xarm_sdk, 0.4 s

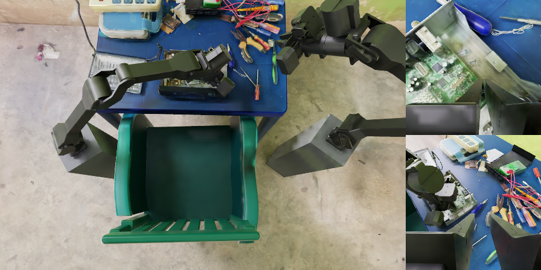R 228 -209 279, 50 57 -66, 75 -66 1, 17. L 249 -42 29, 34 -36 -87, -73 -68 -1, 3. Camera -176 10 897, 22 0 -98, -2 -100 -1
right.set_servo_cartesian([227.5, -209.3, 278.9, 179.3, -49.1, 49.5])
right.set_gripper_position(166)
left.set_servo_cartesian([249.3, -42.3, 28.7, -179.6, -29.4, -47.4])
left.set_gripper_position(26)

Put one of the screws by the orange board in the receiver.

right.set_servo_cartesian([227.6, -209.4, 278.9, 179.4, -49.0, 49.4])
right.set_gripper_position(167)
left.set_servo_cartesian([248.0, -42.8, 29.7, -179.6, -29.4, -47.5])
left.set_gripper_position(175)
